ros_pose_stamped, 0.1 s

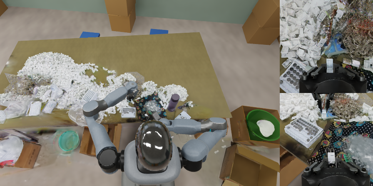R 407 -17 62, 55 36 -75, 55 -83 0, 18. L 572 121 64, 12 7 -99, 57 -82 1, 17. Camera -86 41 1325, 50 0 -86, -4 -100 -2
right_pose: {position: {x: 0.4075, y: -0.0168, z: 0.0619}, orientation: {x: -0.895, y: -0.271, z: -0.338, w: 0.101}}
right_gripper: {position: 0.0180}
left_pose: {position: {x: 0.5717, y: 0.1214, z: 0.0640}, orientation: {x: -0.952, y: -0.297, z: -0.067, w: 0.017}}
left_gripper: {position: 0.0174}

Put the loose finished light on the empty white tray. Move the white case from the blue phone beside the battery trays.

right_pose: {position: {x: 0.4088, y: -0.0444, z: 0.0667}, orientation: {x: -0.891, y: -0.277, z: -0.342, w: 0.106}}
right_gripper: {position: 0.0112}
left_pose: {position: {x: 0.5660, y: 0.1222, z: 0.0661}, orientation: {x: -0.965, y: -0.252, z: -0.072, w: 0.013}}
left_gripper: {position: 0.0111}
